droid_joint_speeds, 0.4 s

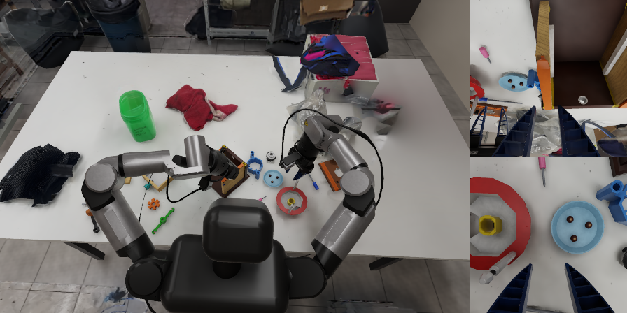R joints -109 -65 99 -64 51 -88 -15, 433 -242 79, -15 23 -96, 84 54 0, 40. L joints 59 154 92 -114 -81 -54 53, 408 4 150, 38 -37 -85, 68 73 -1, 26. Camera -130 -32 1051, 55 3 -83, 5 -100 0

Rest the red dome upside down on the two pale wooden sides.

[-0.04, -0.01, 0.08, 0.00, -0.03, -0.05, -0.40, 0.61, 0.00, 0.00, 0.00, 0.00, 0.00, 0.00, 0.00, 0.73]
